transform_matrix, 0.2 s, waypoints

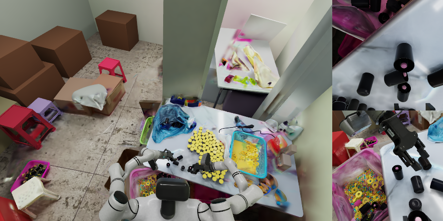R 328 -173 92, 12 69 -71, 91 -37 -20, 28. L 421 -44 86, 29 -59 -75, 83 54 -11, 49. Camera -114 29 1328, 63 1 -78, 5 -100 3
right matrix: 0.405 0.906 0.122 0.328 0.621 -0.370 0.691 -0.173 0.671 -0.204 -0.713 0.092; gripper: 0.028
left matrix: -0.476 0.832 0.286 0.421 0.594 0.544 -0.593 -0.044 -0.649 -0.112 -0.752 0.086; gripper: 0.049

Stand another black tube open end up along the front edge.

right matrix: 0.319 0.940 0.122 0.326 0.673 -0.315 0.669 -0.176 0.667 -0.131 -0.733 0.091; gripper: 0.000
left matrix: -0.478 0.831 0.284 0.420 0.601 0.545 -0.585 -0.047 -0.641 -0.109 -0.760 0.084; gripper: 0.050
